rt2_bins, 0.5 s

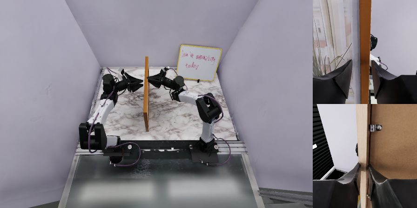R 361 77 323, 29 91 29, -1 31 -95, 16. L 330 129 320, 52 -85 -4, 2 -4 100, 38. Camera -187 38 959, 49 -1 -87, 0 -100 1

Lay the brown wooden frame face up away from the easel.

0 128 128 128 128 128 128 255 127 119 127 129 130 126 143
